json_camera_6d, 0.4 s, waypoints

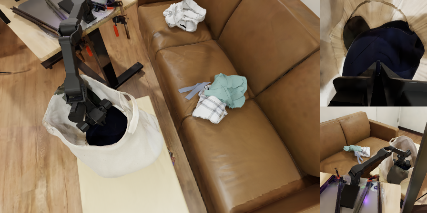R -290 85 881, 33 64 70, -62 70 -35, 8. Camera 995, 1 -45 -89
{"arm": {"position": [-0.290, 0.085, 0.881], "rotation": [0.716, 0.314, -0.623, -0.616, 0.704, -0.353], "gripper": 0.008}}

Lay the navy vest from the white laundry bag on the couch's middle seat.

{"arm": {"position": [-0.293, 0.078, 0.880], "rotation": [0.734, 0.308, -0.606, -0.600, 0.712, -0.365], "gripper": 0.000}}
